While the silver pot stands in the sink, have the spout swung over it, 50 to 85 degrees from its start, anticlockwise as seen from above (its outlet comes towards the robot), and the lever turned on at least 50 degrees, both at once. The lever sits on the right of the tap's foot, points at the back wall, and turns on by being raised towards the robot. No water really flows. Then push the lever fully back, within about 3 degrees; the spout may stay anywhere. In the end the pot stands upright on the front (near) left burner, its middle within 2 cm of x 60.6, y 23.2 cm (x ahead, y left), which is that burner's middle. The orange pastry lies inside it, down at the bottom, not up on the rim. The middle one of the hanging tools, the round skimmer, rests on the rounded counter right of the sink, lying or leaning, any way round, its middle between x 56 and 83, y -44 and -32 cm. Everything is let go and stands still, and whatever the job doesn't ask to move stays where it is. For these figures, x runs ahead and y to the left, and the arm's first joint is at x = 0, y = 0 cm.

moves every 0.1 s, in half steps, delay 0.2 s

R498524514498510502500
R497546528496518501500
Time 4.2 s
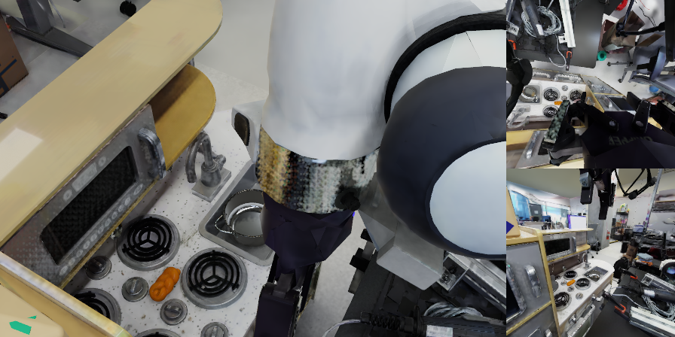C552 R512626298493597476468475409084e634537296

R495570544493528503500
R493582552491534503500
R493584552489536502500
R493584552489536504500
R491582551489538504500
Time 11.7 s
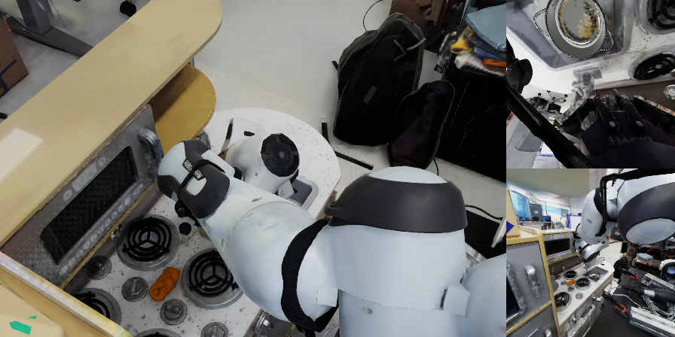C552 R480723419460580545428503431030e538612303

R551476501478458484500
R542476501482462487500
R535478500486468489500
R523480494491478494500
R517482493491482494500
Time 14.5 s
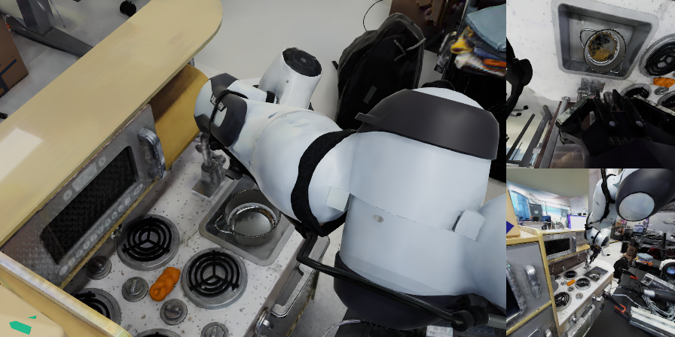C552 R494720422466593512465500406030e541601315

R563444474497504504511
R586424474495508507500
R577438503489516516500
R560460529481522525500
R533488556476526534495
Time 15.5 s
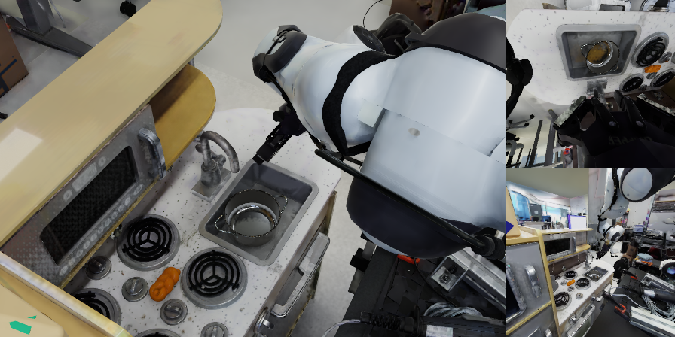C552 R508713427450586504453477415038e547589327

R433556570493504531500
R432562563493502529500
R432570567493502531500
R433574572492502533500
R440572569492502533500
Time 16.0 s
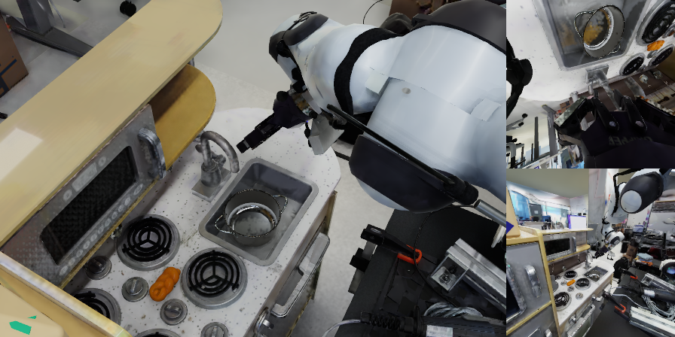C552 R498717437432574500457460419038e552597342

R436576566493500531500
R433578560493500529500
R435576550494500525500
R437574534495500517500
R444570519494502511500
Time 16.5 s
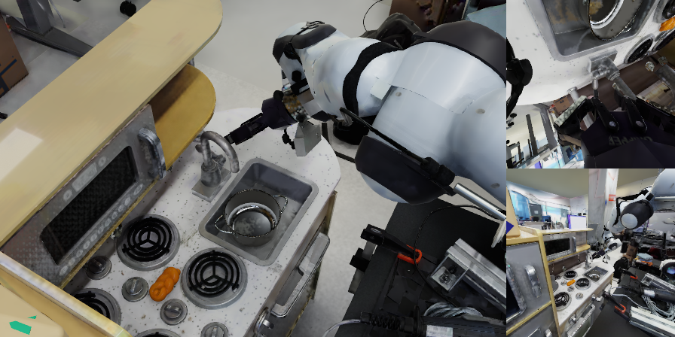C552 R488724447420560497466450421038e557612354

R448564509495502505500
R456558507495504503500
R464552508496504501500
R472550507496506501500e528566517
R478548508496506501500e528560517
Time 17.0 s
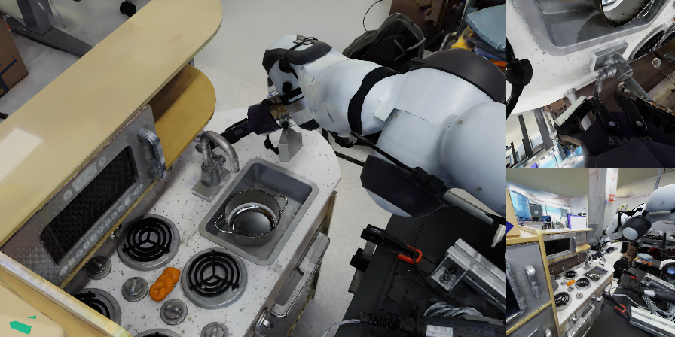C552 R479730449417555495470447420038e561624359

R485548506496504501500
R489548504
R488550500494502499500
R492550499494502497500
R495548495494502497500
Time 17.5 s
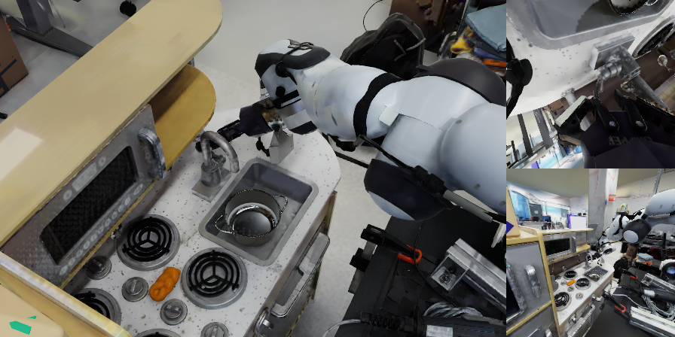C552 R474731450415553496470447420038e563628360

R499544494494502497500
R501542492494502497500
R503540492494502497500
R503540492494502497500
R503536494
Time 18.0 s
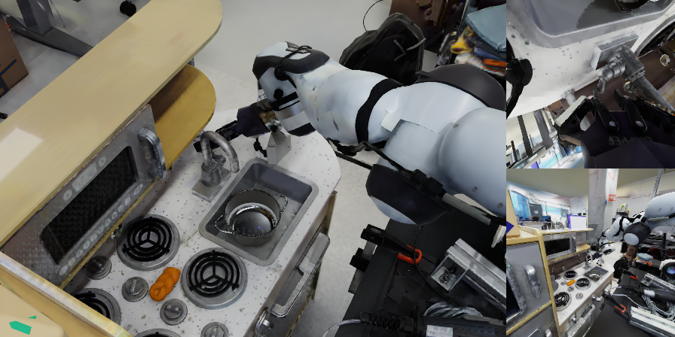C552 R473733450415553496470447421038e564631361

R501526496
R498510500
R495498503
R495492503
R497492504
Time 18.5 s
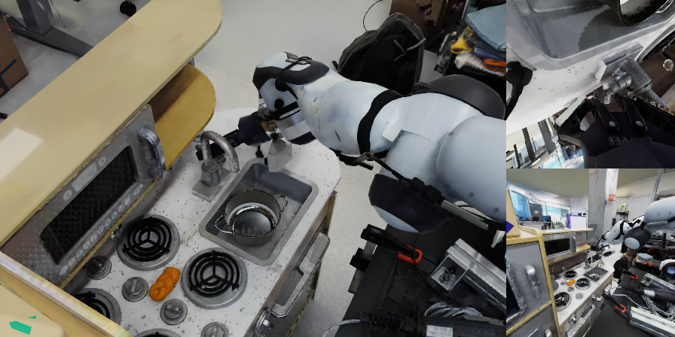C552 R474739449416554495469445422038e565636361

hold
hold
R504500499
R502500498
R502500498
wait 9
R500498498500500500491
R500498498500500500491
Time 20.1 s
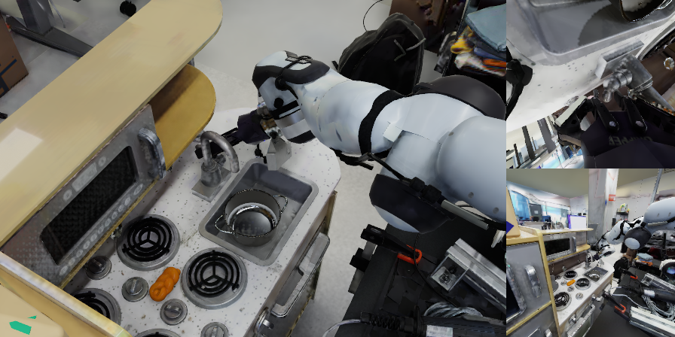C552 R473738450416554496469446422038e565636361

R500498498500500500493
hold
hold
hold
hold
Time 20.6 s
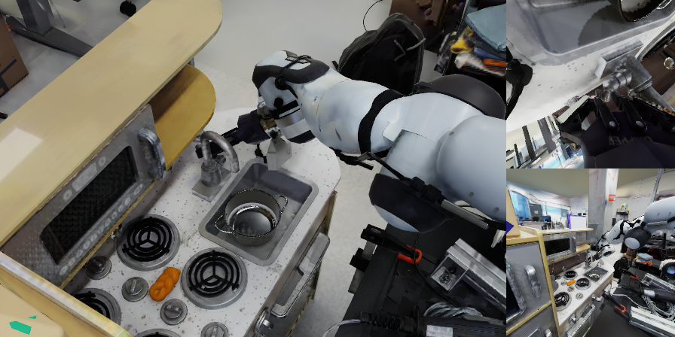C552 R474738450416554496469445422028e565635361

hold
hold
hold
R498498500500500500473
R498498500500500500473
R498498500500500500476
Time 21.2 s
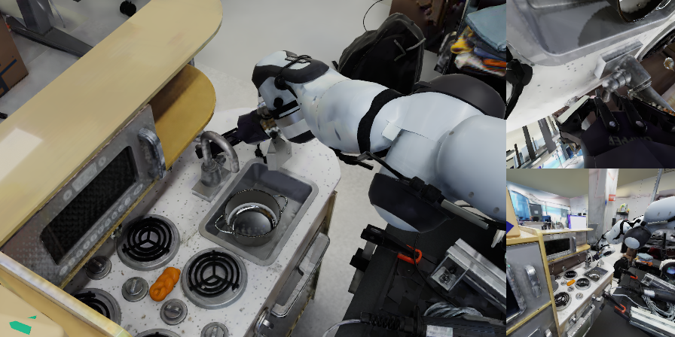C552 R474738450416554496469445422027e565635361

R498498500500500500479
R500494498508494499479
R502488498514490498479
R505480497525484496490
R509472495533478496490
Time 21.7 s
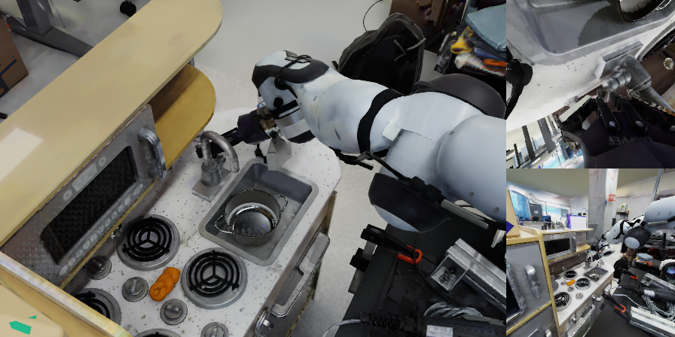C552 R474737450416554496469446421022e565635361

R514466492538474494490e481436495
R518462489538472494490e481428495
R525460484538472494490
R530462481538474494490
R532468479533476496490
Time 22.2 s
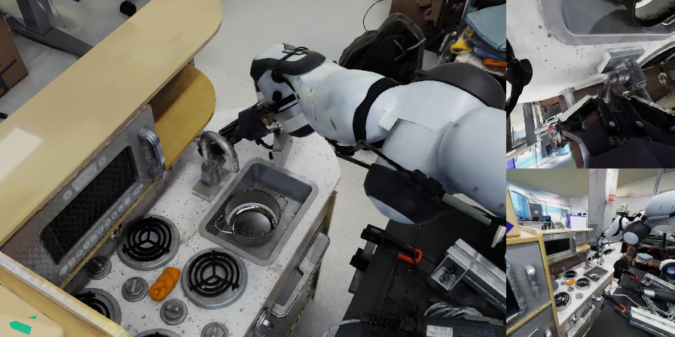C552 R475734449418557496480464409022e562629360

R532474479527480495490
R530480481521484495490
R528486480517486495490
R521490483511488496490
R521490483511488496490
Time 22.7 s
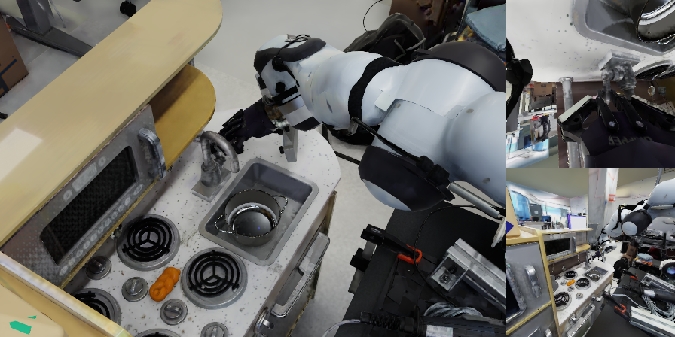C552 R479730447420560497491483402022e559619358

R521492481511488496490
R521492481511488498490
R517494483507490497490
R513494486502494498490
R508496487
